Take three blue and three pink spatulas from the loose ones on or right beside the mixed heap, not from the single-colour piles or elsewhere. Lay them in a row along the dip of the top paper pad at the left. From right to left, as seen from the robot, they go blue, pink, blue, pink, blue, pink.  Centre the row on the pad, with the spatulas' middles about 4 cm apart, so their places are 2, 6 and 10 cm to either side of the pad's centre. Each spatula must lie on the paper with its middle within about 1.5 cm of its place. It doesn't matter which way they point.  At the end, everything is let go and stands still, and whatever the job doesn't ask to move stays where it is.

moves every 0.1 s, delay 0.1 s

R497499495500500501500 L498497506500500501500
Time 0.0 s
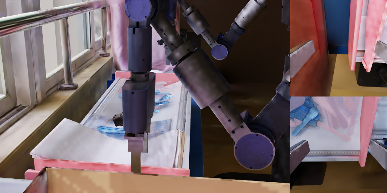C518 R525595656498600501512499599090e584581656 L497597419500600497514502599090e552582407

R493496490501500503500 L495494510500500502500
R487494480501500505500 L491487524501500504500
R482492472501499507500 L487481536501500506500
R479491466501499508500 L483477545501500508500
R477491463501500508500 L482474550501500509500
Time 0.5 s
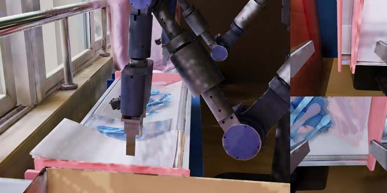C518 R521594648493600502513499599090e582581651 L493592429495600499513502599090e549581414

R477491462501499508500e490498483 L482473552502500509500
R477490463501499508500e491498485 L482473552502500509500
R477490464501499509500 L482473551501501509500
R478490463501499509500 L482473551501501509500
R480491465501499508500 L483476546502500508500
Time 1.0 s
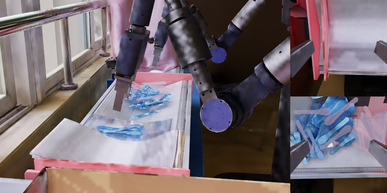C518 R508590626476597504513500599090e578581639 L483576460476597503513500599090e540573434

R480491468501500507500 L485478541502500507500
R485493477501500505500 L489485528500500505500
R490495486500499504500 L493491517500500503500
R495497494 L496497507
R499497499 L498500500e496499494
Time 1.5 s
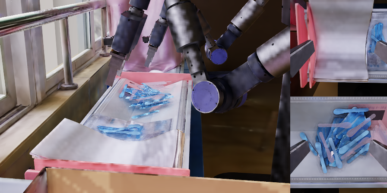C518 R501587612467594504513501599090e576581630 L478567477467594506513499599090e536568444

R499497501 L498500498e496499493
R499498501 L498501498
R499498501 L499501498
R499498501 L499501498
hold
hold
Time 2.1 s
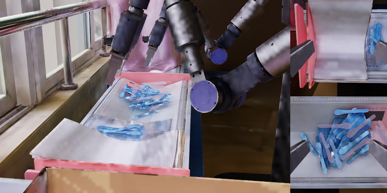C518 R501587612467594504513501599090e576581630 L478567477467594506513499599090e536567443

hold
hold
R500511495501493494460
R501522490502485488460
R501535488502481485460
R501545486502479484470
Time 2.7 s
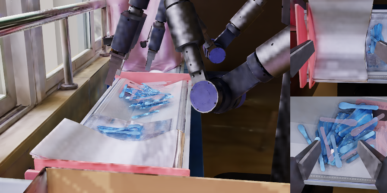C518 R501593609477597501498498600046e574580630 L478567477467594506513499599090e536567443

R499538491501488491486
R498530497
R498515500
R500504500
hold
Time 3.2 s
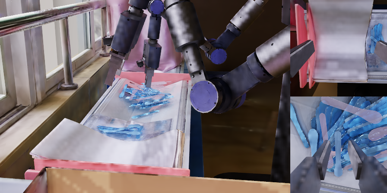C518 R501609606489599501483498598026e576581631 L478567477467594506513499599090e536567443

hold
R499508499499499500500
R497516499498499499500
R497514499
R499511499
R499510499
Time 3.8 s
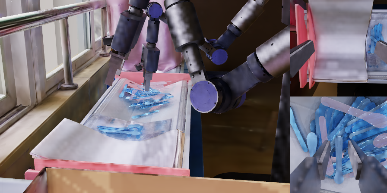C518 R499613606489599499482499598026e577581631 L478567477467594506513499599090e536567443

R499509500
R500505500
hold
hold
hold
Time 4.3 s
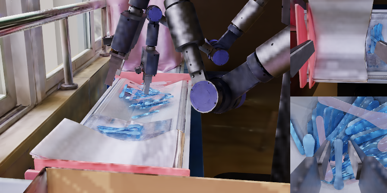C518 R499616606489599499482499598026e578582631 L478567477467594506513499599090e536567443

R500500500499500500483
R500500500499500500483
R500500500500500500495
hold
hold
